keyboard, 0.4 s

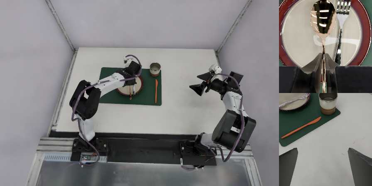R 315 755 494, -76 19 62, 63 2 78, 86. L -70 865 568, -6 75 65, 100 1 8, 4. Camera 950, -1 87 49, 100 1 0

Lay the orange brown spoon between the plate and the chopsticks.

L> d55 f1 w1 i2 e2 x4
